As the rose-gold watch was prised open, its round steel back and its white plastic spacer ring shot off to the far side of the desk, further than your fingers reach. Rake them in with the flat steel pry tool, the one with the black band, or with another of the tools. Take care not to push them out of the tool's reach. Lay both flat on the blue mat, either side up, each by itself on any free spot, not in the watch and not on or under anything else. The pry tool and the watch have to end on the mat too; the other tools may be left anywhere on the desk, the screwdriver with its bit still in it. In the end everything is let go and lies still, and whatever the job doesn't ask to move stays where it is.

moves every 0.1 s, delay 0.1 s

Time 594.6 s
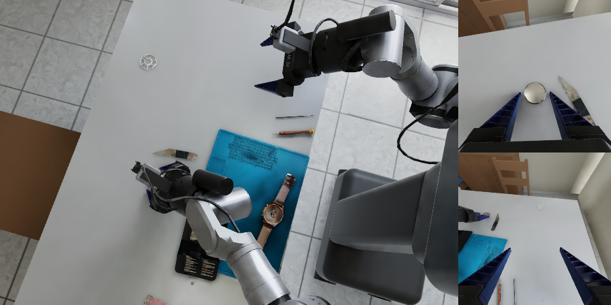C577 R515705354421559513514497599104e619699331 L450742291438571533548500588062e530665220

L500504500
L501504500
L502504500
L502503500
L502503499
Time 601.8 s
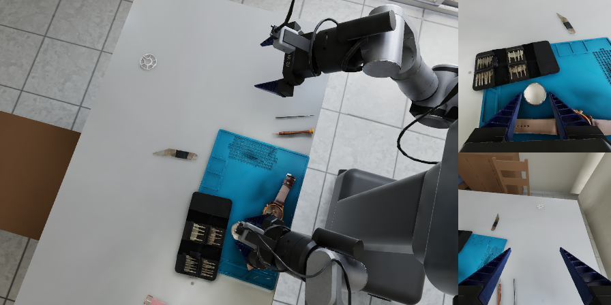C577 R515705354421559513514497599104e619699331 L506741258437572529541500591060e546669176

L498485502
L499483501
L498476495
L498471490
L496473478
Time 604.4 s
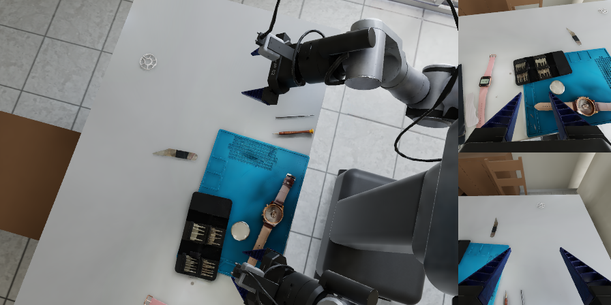C577 R506712349422561517525505597104e614698331 L503724239436572529542500591060e550645159

R471521476498505501500e485498500
R471522472499505502500e484497500
R471521470501504503500e482497500
R472520467503503504500e482496500
R473518466504501505500e482495500
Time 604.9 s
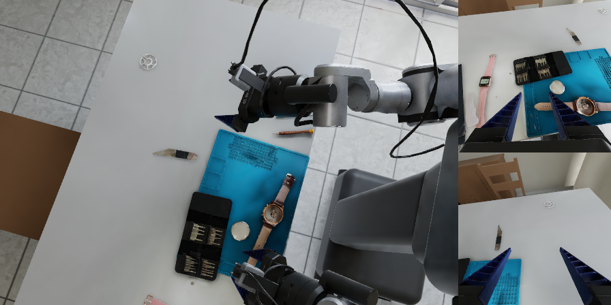C577 R491722336421556525535508593104e606697331 L503724239436572529542500591060e550645159

R475516464505498506500e483495500
R478514466506497508500e484495500
R481513465506496508500e485495500
R484513466506494507500e485495499
R486510468506493507500e487495500
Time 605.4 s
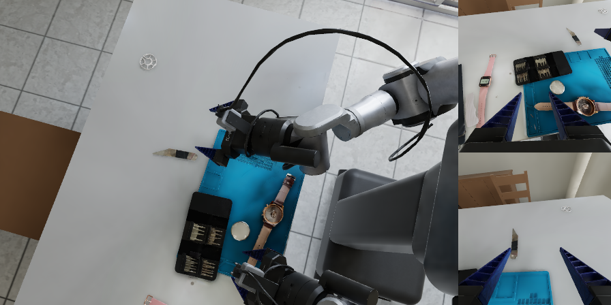C577 R480728318413542525530505595104e598695331 L503724239436572529542500591060e550645159

R490510472505493507500e489496500
R492509476505493506500e491496500
R495508481504493504500e493497500
R496506486503495503500e495498501
R498504493502497502500e496498500
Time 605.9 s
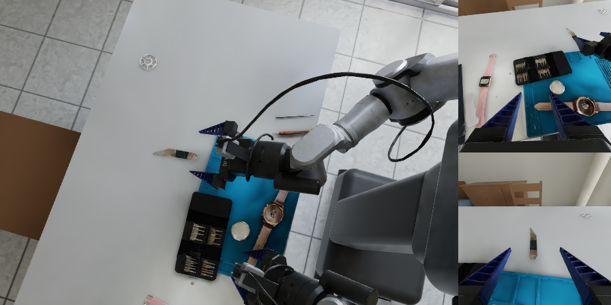C577 R476732307407532518519501598104e594693331 L503724239436572529542500591060e550645159

R499501497e498499500
hold
hold
hold
hold
R497504500501500500460
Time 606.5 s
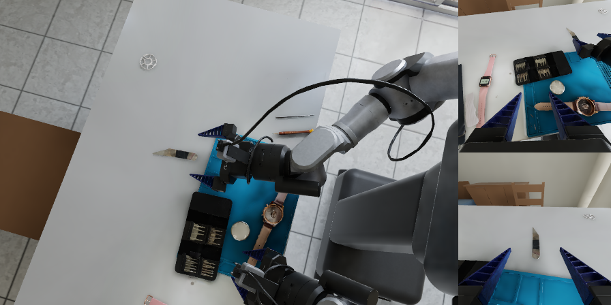C577 R476732306407531517518500598104e593693331 L503724239436572529542500591060e550645159

R496509501501500500460
R495515501500500500460
R494517501500500500466e488494499
R495517501500500500478e486493500
R496514502502500500491
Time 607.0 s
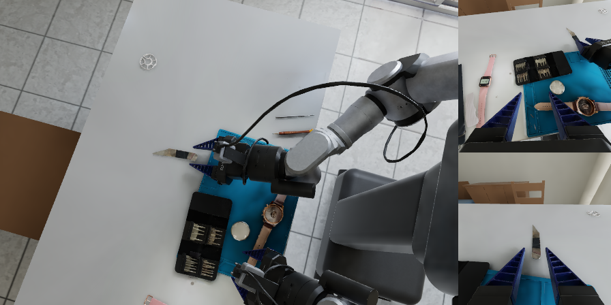C577 R473738306406530517518501598037e590691330 L503724239436572529542500591060e550645159

R499512502
R500508498
R500505498
R501506499e493495504
R501505499e493495505
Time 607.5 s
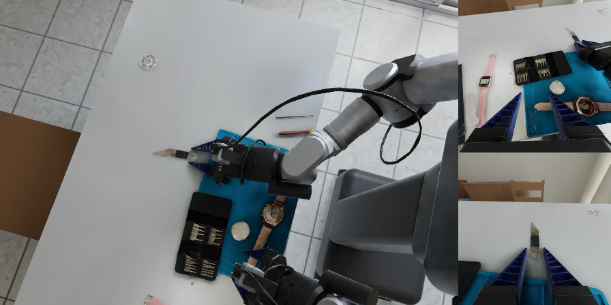C577 R472741307406529518519500598036e588690329 L503724239436572529542500591060e550645159

R502504500
R503505500
R503505500
R502505501
R502505501
R502504501
R502504501
R502504500
R502504500
R502504501
R502504501
R502504501
R502502501
R502500501
R502501500499500499476
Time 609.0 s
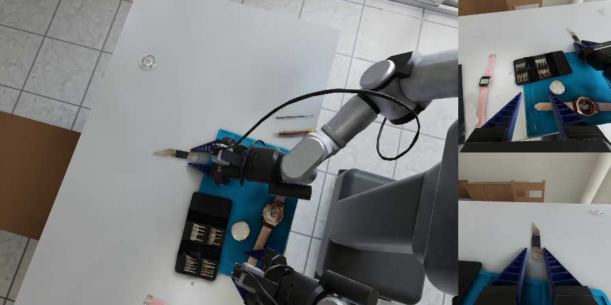C577 R472741306406530517518499598036e586689330 L503724239436572529542500591060e550645159

R502501500499500500476
R501501501500500500487
R501501501500500500493
R501501501500500500493
R501501501500500500493
R501498500
R501495500
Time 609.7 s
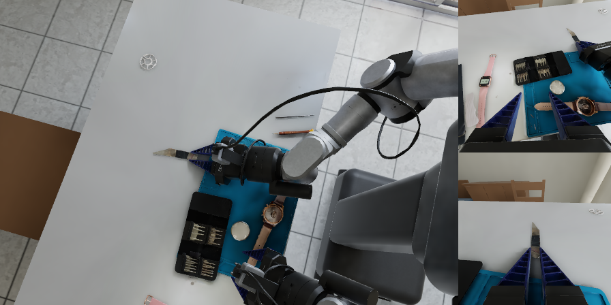C577 R473741307406530517518499598020e586689331 L503724239436572529542500591060e550645159

R500491500e494495508
R499486500e493493510
R497487497
R497492496
R497496498
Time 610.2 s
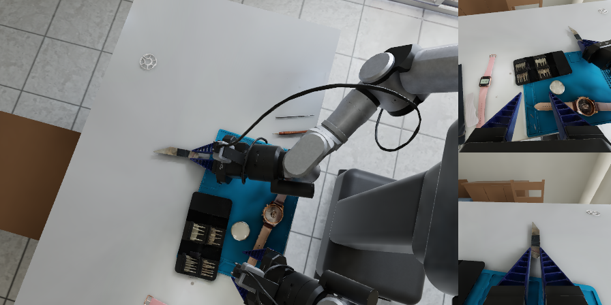C577 R474739307407531517518499598020e585688333 L503724239436572529542500591060e550645159

R497495499
R497495499
R498497499
R499498499
hold
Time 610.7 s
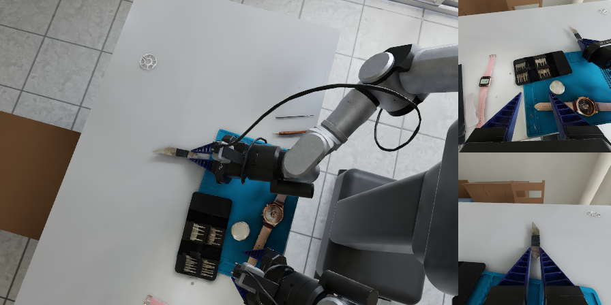C577 R473738307406530517518499598020e585687335 L503724239436572529542500591060e550645159

hold
R499494504500501499506
R499490509
R497483519499501498500
R497481526499501496500
R493479537498502495500
R493482544497503493500
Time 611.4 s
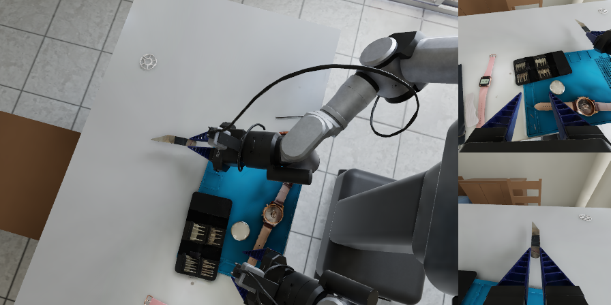C577 R472732317409537518520499598020e585683344 L503724239436572529542500591060e550645159

R492487555498503493500
R491492559498503492500
R491497563498504491500
R490496563498504491500
R492498560498503492500
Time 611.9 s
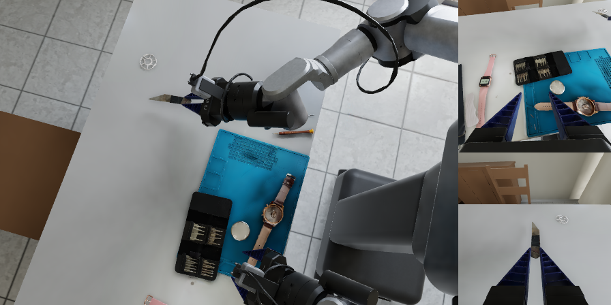C577 R469729346418553521525500597020e582672358 L503724239436572529542500591060e550645159

R492497555499503493500
R494499545499503494500
R495498538499503495500
R498500527500502496500
R498499520500501498500
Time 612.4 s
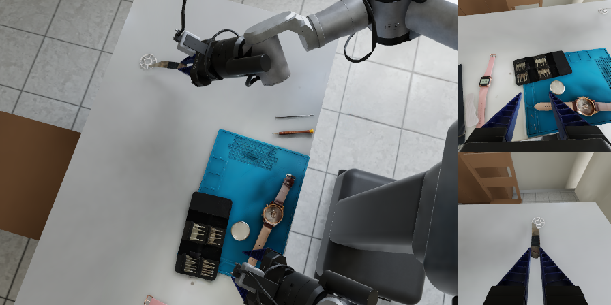C577 R466728367425562523529499596020e579663364 L503724239436572529542500591060e550645159

R499501509
R500501506
R500501502
hold
hold
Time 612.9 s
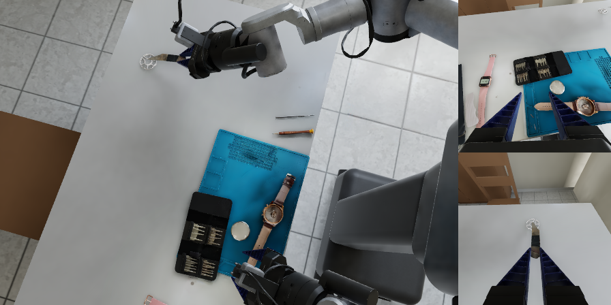C577 R465728370425562523529500596020e578662363 L503724239436572529542500591060e550645159

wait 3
R496506501
R492512501
R495514500
R499511501
R508506499500500497500
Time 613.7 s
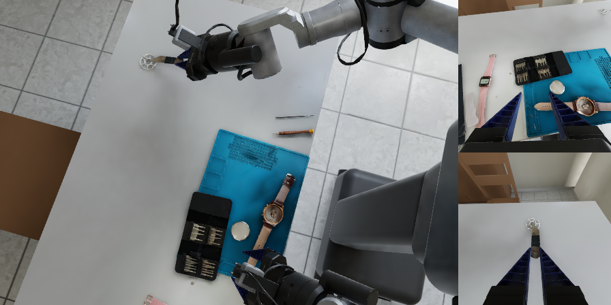C577 R463733370425562523529500596020e577663362 L503724239436572529542500591060e550645159

R517503495499500495500
R526502492498500493500
R532503490497500492500
R535502488497500491500
R537502487497500490500
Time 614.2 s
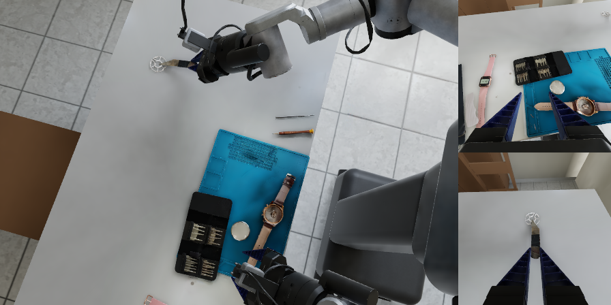C577 R476733367434572521529499596020e581661367 L503724239436572529542500591060e550645159

R535501487497499491500
R534502489497499491500
R530502491498500492500
R525500491498500494500
R515496494498500497500
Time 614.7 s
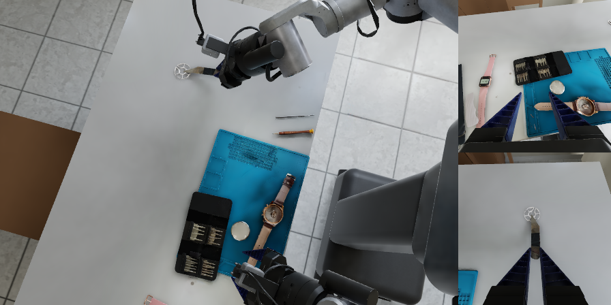C577 R492734361445582517529499596020e586658373 L503724239436572529542500591060e550645159

R507492498
R502489500
R501488499
R499491500
R499496499
